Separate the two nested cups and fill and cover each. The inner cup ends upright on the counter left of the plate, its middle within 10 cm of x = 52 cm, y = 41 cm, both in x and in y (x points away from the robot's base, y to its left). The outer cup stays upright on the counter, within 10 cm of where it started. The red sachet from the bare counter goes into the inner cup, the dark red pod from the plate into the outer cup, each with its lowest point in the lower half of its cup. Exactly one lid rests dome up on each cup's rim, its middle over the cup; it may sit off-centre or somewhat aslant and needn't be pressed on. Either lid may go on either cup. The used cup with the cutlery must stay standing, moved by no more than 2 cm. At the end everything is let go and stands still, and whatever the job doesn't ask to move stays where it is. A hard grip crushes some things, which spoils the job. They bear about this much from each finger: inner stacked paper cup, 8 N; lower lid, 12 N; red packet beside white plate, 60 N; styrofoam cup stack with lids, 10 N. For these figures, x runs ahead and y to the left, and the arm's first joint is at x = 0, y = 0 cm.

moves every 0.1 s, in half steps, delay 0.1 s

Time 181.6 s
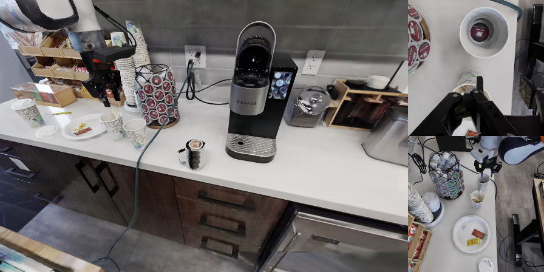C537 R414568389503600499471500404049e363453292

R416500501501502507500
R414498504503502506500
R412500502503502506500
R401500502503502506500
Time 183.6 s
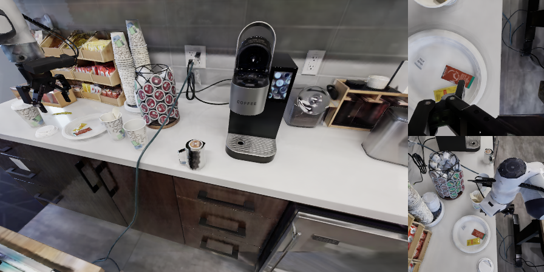C537 R356577393502600499471500404089e353452291

R430530545
R429532550
R426534552
R416538556
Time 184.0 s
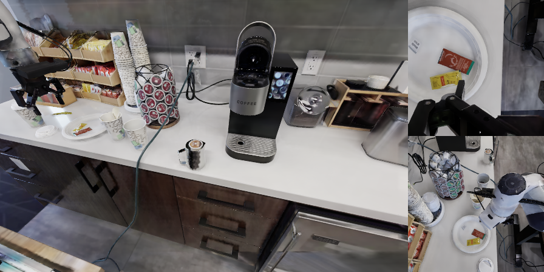C537 R346581397502600500471500404089e353453296

R429530550
R426532550
R423534552
R413538556
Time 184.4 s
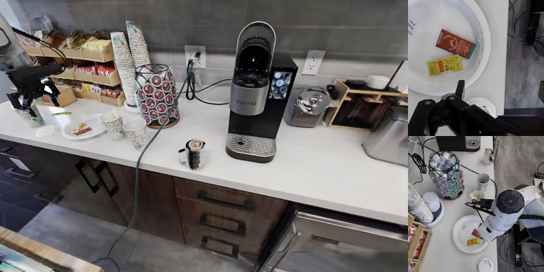C537 R336585400502600500471500404089e354455303

R427532548
R423534549
R420536552
R411538557
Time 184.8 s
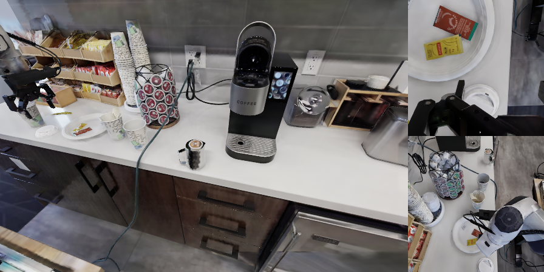C537 R327589404502600500471500404089e354458309

R426532550
R425542548
R426550550
R426552550
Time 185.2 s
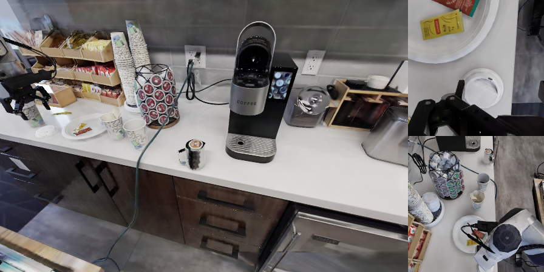C537 R316593408502600500471500404089e352462318

R432568547
R442578543
R456574541
R469570534
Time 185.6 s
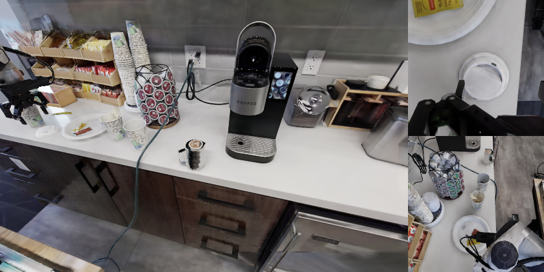C537 R308602411501600500471500404089e351467325

R478562532
R483554529
R486546526
R488532525
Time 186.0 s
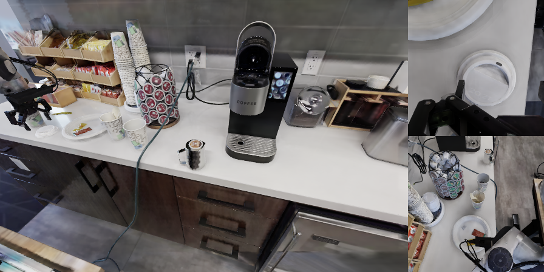C537 R306609412501600499471499404089e350471330

R488526525
R489524524
R489526524
R489528521
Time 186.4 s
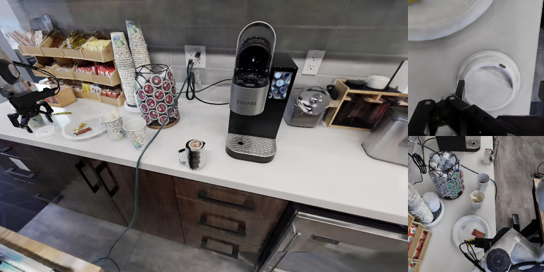C537 R306613412501600499471499404089e350474333

R489530521
R489528521
R489522521
R489516521
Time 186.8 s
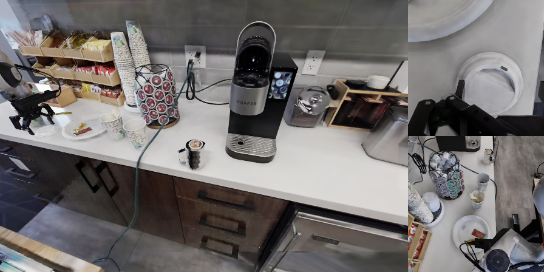C537 R306615412501600499471499404089e350475334

R491512519
R491510519
R492508518
R495508513
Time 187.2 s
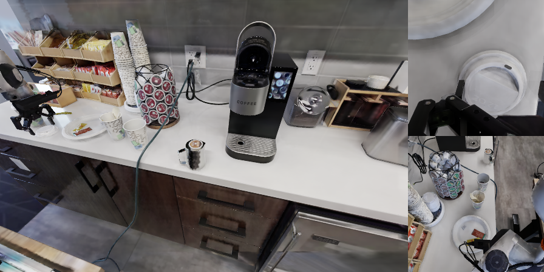C537 R305616414500600500471500404089e350476335

R498506507
R499502501
hold
R500496497
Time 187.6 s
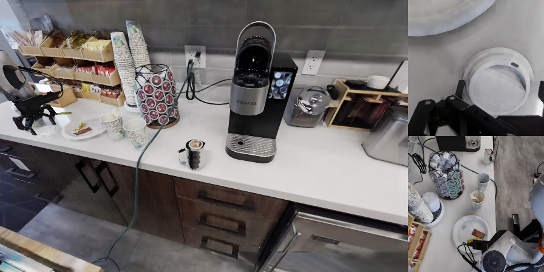C537 R305617415500600500471499404089e350477336

R501496499
R501496499
R501496499
R501496499
R503496497
R503496497
R503496497
R503496497
R503496497
R503496497
R503498497
R502498496
R502500496
R502500496
R502500496
R502500496499500499486
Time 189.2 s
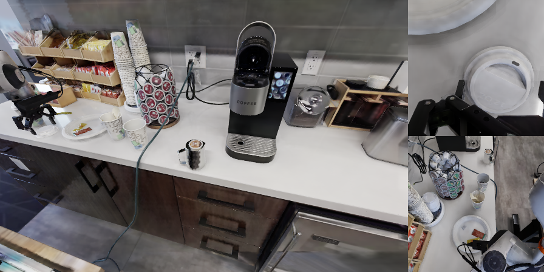C537 R305617415500600500471500404089e350477336

R502500496499500499486
R502500496499500499489
R502500496
hold
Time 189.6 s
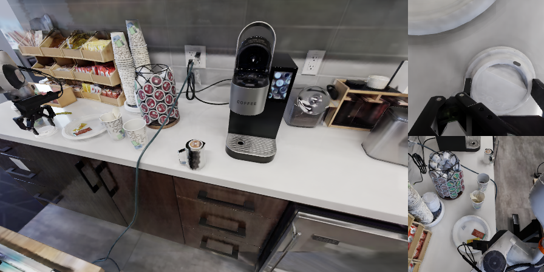C537 R305617415500600500471500404074e350477336

hold
hold
hold
hold
hold
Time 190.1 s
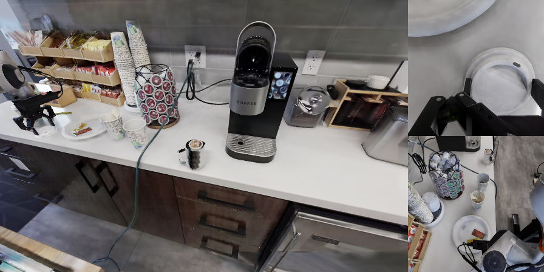C537 R305617415500600499471499404074e350477336

hold
R499506501
R499512501
R500518500
R499518501
R498516504
R497514506
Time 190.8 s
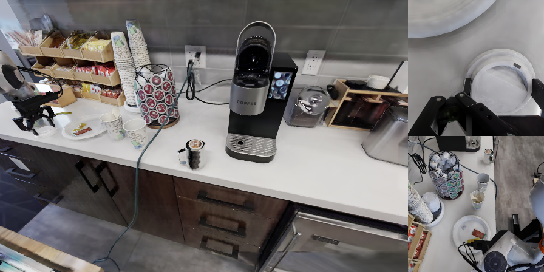C537 R305617414501600499471500404074e349477336

R497514506
R497514506
R497514506
R496514504
R496514504
R496514504
R496512504
R496512504
R496510504
R496494504
R496476504
R498450504
R501422504
R514392498
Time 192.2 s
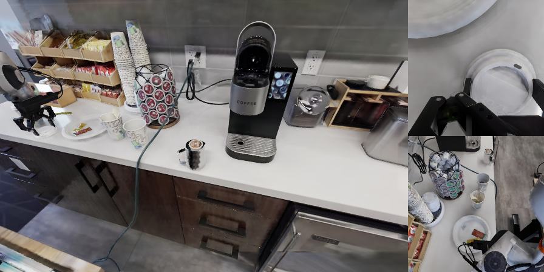C537 R305616415501600500471500404075e350476335

R529368487
R545364478
R557370464
R545406461
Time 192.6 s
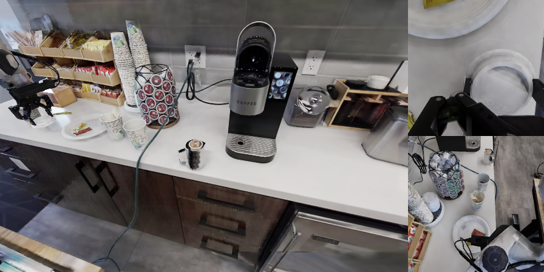C537 R310600417501600501469501405075e352470328

R527440461
R511468465
R498482469496496504500
R497484473496496504500
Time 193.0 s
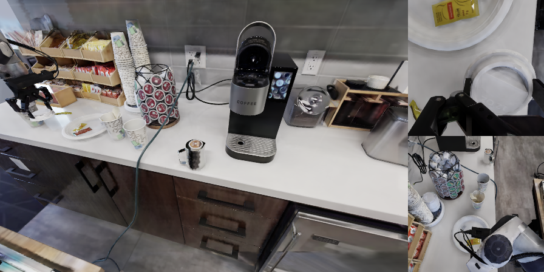C537 R313595415502600501469502405075e353465323

R497482479497496506500
R501480483
R503484489
R505490493
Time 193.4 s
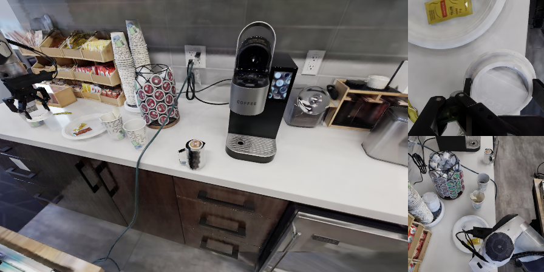C537 R313594413500600500470500405075e353464321

R502496496
hold
R499504501
R498504504
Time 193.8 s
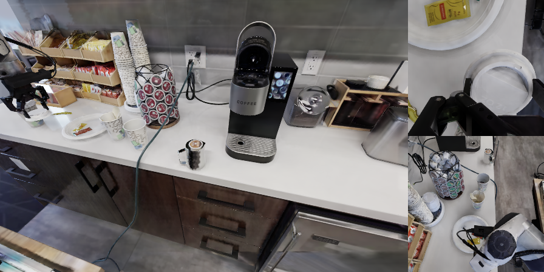C537 R313592412500600500471500404075e353463320

R498504504
R498502504
R498502504
R498502504
R498502504
R498502504
R498502504
R498502504
R498502504
R498502504
R498502504
R498502504
R498502504
R498500504
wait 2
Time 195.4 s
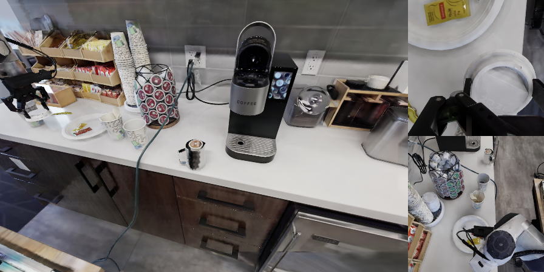C537 R313593412499600500471500404075e353464320

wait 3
R527490491
R553478484
R560474480
R576464468
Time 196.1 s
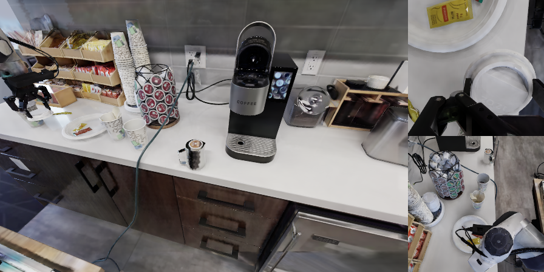C537 R316592413499600500470499405075e354463320

R582458456
R588452448
R570460452
R571460450
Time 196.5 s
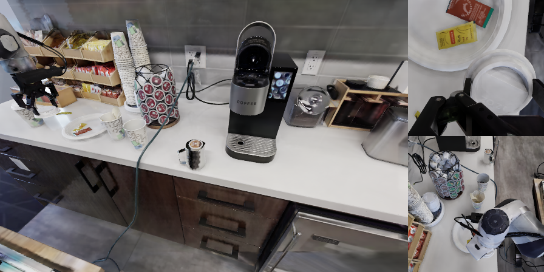C537 R327588411498600500470499405075e356460314

R576460449
R584458447
R573464452
R575462452
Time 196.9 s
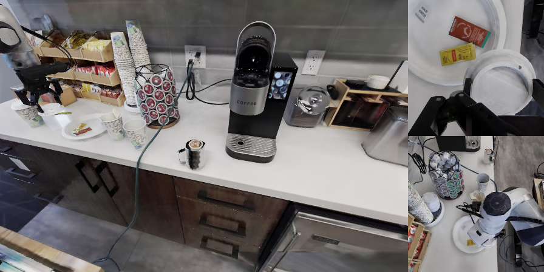C537 R338583407498600500470499405075e356457307

R577460451
R585458448
R571464453
R574466453
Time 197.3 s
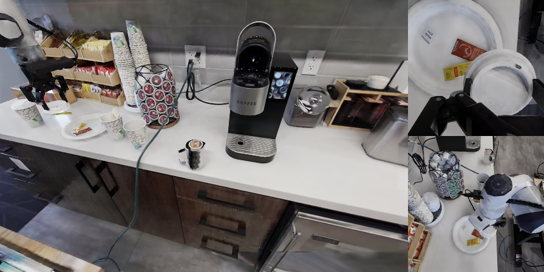C537 R349578404498600500470499405075e356454301

R575466452
R585464451
R570470457
R572472457
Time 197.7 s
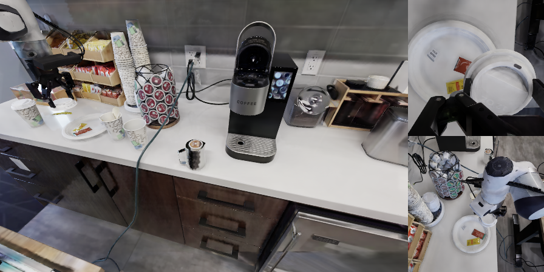C537 R359574401499600500470499404075e355453296

R575474458
R584474455
R568478462
R571480462
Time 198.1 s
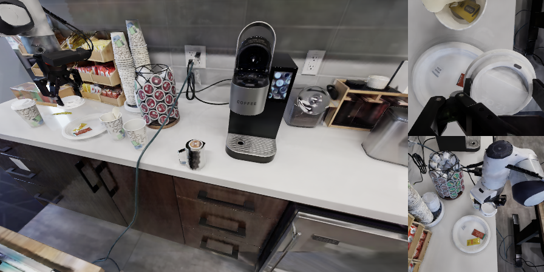C537 R372570398499600500470500405075e356452292

R572480463
R582480462
R566482466
R571484467
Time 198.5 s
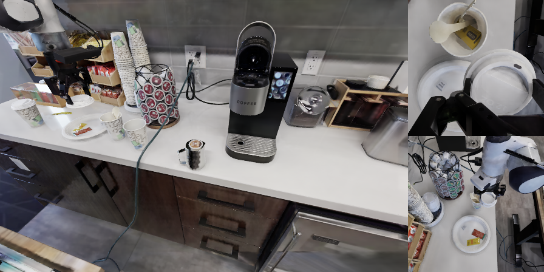C537 R384569395499600500470500405075e357452291

R573484470
R585484473
R569484477
R573486482
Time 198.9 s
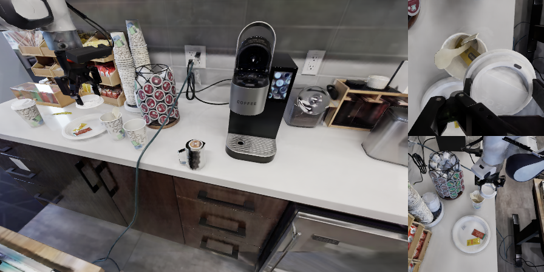C537 R395567392499600501470500405075e358452290

R577490483
R587492485
R574496489
R580500489
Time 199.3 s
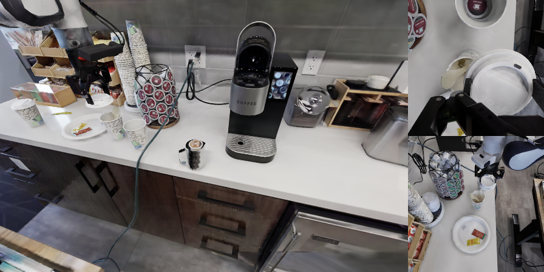C537 R404566391499600501470501405075e360452290

R584502490
R594502489
R575502490
R574520491
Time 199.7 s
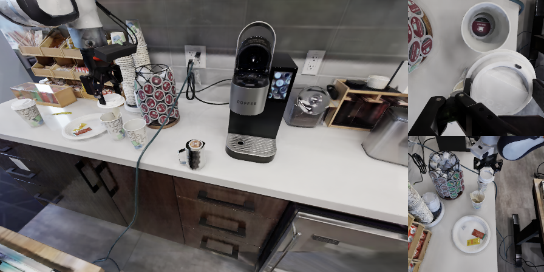C537 R418566389498600502469501405075e364453293

R571538491494498497500
R567544493496498496500
R557560496496498496500
R544568500499498496500
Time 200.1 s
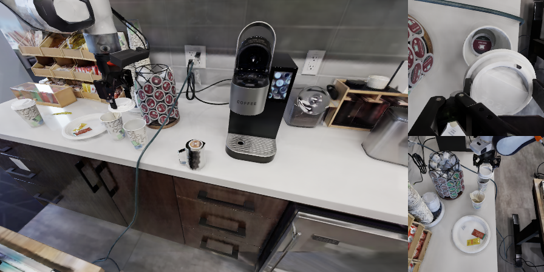C537 R425571388498600500469500405075e368454297

R531564501499496496500
R523558501500496494500
R518548499500496494500
R516540499500496494500
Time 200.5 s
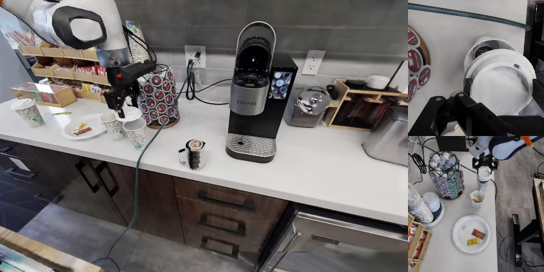C537 R428580388497600500469499405075e372457301

R513534496500498494500
R513524493500498494500
R513520493500498494500
R512520492500498494500
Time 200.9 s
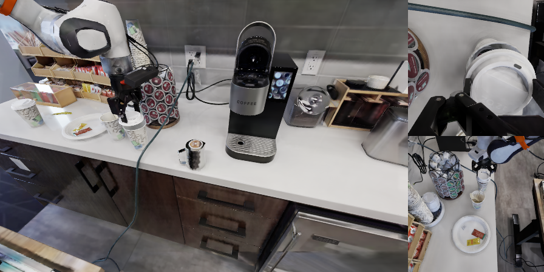C537 R428584389497600500469499405075e374458304

R512520492500498494500
R512522492500498494500
R510522490499496493500
R509516492500496492500
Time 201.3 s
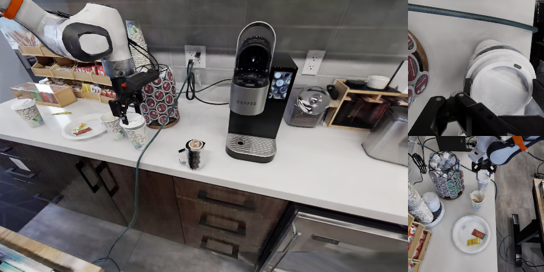C537 R428586389497600500469499405075e375458304

R509512492502498493500
R507506490500498494500
R506504489
R506504489
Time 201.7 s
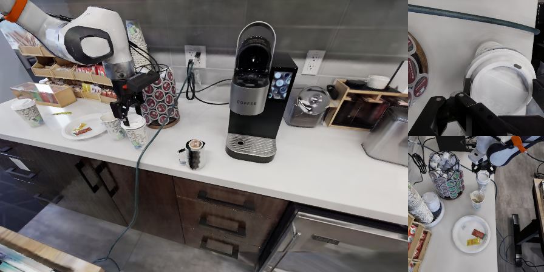C537 R429587389498600500470499405075e375459305

R506504489
R505502490
R503502492
R500498494
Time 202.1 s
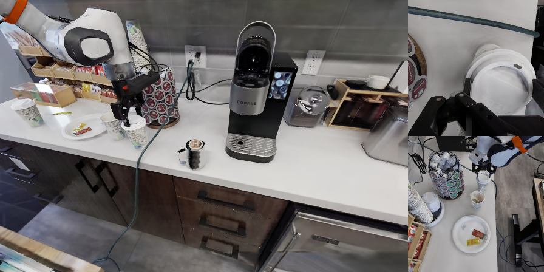C537 R429588388499600499471499404075e375459305

R500496497
R499494499
R499494499
R499494499
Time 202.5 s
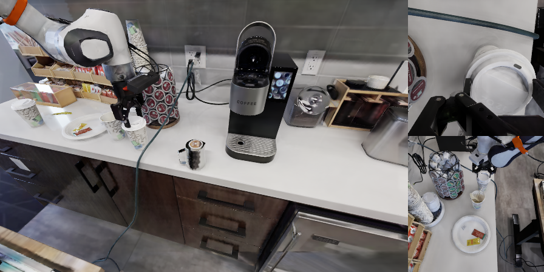C537 R430589388500600499471499404075e375459305

R499496499
hold
hold
hold
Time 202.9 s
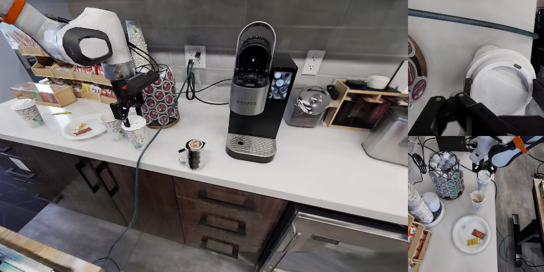C537 R430588388500600500471500404075e375458305

hold
hold
R500500500500500500510
R500500500500500500510
R500500500500500500508
